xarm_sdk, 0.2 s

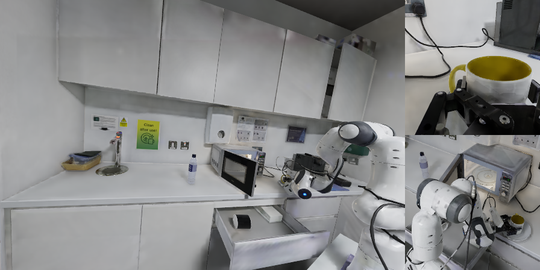R 490 -319 68, 59 -80 -10, -81 -59 -1, 81. Camera -20 915 469, 86 -51 -10, -50 -86 11
arm.set_servo_cartesian([490.3, -319.3, 67.9, -174.4, -84.4, -59.4])
arm.set_gripper_position(784)

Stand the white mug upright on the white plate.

arm.set_servo_cartesian([489.2, -318.7, 67.0, -175.2, -84.2, -58.7])
arm.set_gripper_position(850)
